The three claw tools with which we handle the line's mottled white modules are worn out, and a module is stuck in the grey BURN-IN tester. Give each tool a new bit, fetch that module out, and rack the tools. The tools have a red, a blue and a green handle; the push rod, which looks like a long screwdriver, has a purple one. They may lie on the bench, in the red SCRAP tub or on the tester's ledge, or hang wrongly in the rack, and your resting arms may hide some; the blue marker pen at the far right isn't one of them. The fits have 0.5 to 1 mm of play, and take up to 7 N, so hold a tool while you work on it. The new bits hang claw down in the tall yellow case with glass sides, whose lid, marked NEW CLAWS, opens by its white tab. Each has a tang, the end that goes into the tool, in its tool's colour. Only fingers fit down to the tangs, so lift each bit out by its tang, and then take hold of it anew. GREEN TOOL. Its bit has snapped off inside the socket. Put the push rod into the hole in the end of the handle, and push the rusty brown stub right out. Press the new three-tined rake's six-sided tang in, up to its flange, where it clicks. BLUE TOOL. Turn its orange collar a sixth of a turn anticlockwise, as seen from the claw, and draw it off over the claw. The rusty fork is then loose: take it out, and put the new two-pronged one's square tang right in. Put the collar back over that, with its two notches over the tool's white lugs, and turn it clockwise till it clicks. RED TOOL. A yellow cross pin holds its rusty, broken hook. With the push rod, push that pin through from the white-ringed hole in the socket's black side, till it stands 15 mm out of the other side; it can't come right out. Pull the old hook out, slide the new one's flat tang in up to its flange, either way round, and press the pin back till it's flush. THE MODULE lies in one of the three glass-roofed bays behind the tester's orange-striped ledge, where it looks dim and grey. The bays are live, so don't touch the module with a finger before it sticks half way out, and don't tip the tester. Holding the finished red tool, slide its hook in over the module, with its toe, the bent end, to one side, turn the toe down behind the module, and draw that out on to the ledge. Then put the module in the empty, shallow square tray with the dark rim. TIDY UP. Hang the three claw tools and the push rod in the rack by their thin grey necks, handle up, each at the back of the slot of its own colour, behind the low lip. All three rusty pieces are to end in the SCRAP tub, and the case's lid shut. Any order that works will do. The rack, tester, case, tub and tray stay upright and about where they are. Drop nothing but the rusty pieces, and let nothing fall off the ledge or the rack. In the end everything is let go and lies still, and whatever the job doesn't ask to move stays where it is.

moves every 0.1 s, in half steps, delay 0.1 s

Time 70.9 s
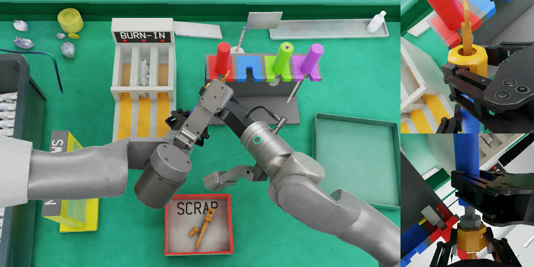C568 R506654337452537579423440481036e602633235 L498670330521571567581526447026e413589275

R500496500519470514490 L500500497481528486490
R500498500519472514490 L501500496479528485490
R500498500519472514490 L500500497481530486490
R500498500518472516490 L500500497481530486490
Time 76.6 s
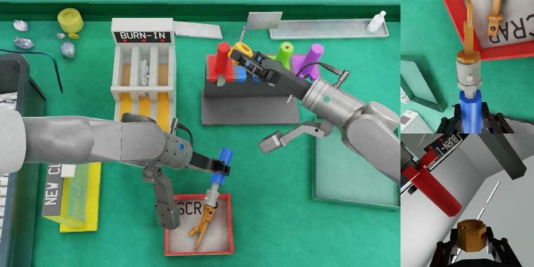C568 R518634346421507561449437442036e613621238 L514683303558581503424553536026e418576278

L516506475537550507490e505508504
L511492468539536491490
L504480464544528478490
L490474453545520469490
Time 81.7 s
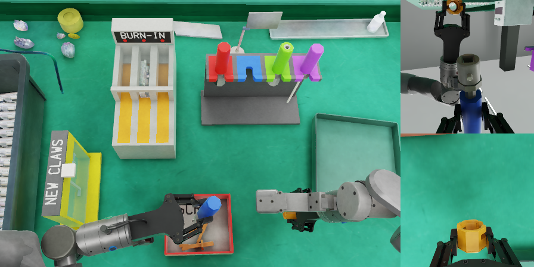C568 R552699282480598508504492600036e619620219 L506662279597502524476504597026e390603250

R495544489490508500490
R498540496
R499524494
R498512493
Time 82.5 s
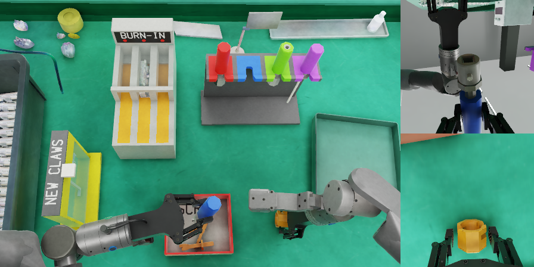C568 R551708280479598502509500600050e616623222 L506662279597502524476504597026e390603250

R498500496
hold
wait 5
R506480499 L505484511503498500490
R510458500 L507466520503494500490
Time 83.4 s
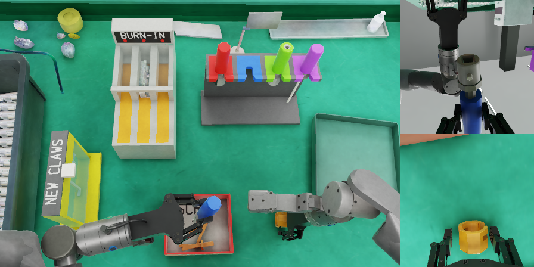C568 R550706279479598502509500600052e617622221 L506661280597502525475504597026e389602249

R512456504 L516434542506488502490
R511462505 L523412557506482502490
R506478505e517474515 L529398571510478500490
R504492505e513478517 L533400576510476500490
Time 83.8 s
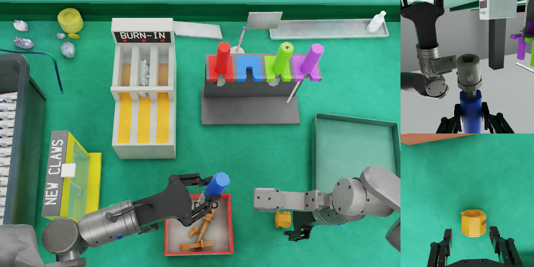C568 R552699279478598502510500600052e620619222 L510647291593502537463500593026e388598250

R505498504 L536408583511472498490
R503498502 L542414585514470498490
L545434590514466495490
L548444600513460492490
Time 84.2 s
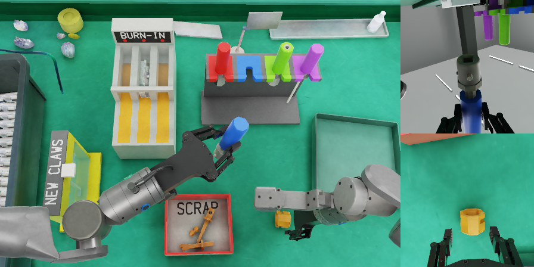C568 R552699279479598502509500600052e621617223 L516632308583498556444494582026e392598255

L550486601512456491490
Re505490511 L548514600511452488490
Re505488511 L542560588508452489490e634582551
L536584579508454486490e643586528
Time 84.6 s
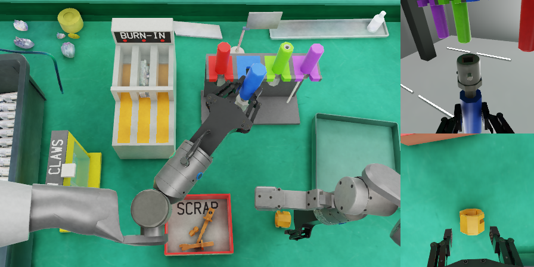C568 R552699280479598502509500600052e621616224 L524630330557487581418494557026e411609267

L529592556503466490490
L520588537500474493490
L511558525502482494490
L509540514502488497490
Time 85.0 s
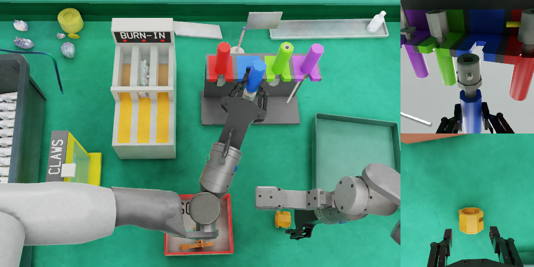C568 R552699280479598502509500600052e621615224 L528646341535481592407499536026e433623269

L504516508
L504504501
L503496500
L503498500
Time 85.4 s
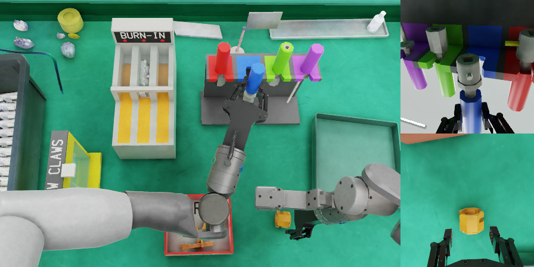C568 R552699280479598502509500600052e622615224 L529650342531480593405500532026e438627267

L503498500
L503498500
L503498500
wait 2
L499502504497502500490
L497504510
L495502524
L494500532
L497496535
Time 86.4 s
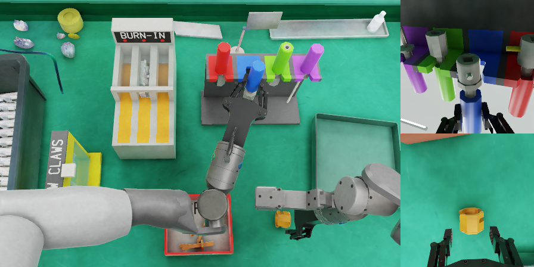C568 R552699280479598502509500600052e622615224 L529651346533482593406500533026e439626268

L497496535
L498496533
L497496530
L499496519
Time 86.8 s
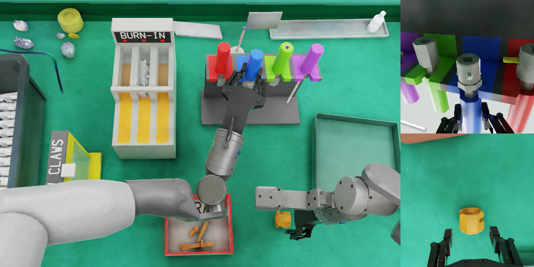C568 R552699280479598502509500600052e622615224 L529651351533482593406500533026e440626269

L498496516
L498498516
L497496518
L499502512e512492507
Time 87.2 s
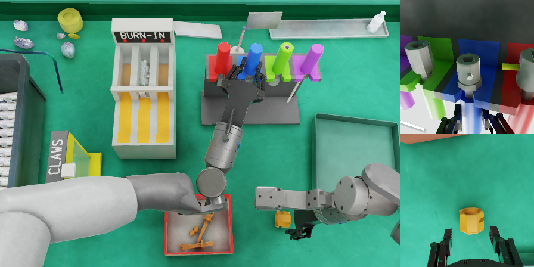C568 R552699280479598502509500600052e622615224 L528651355532482593406500533026e441625269

L500508507e514496505
L501512506
L500508503
L497506500
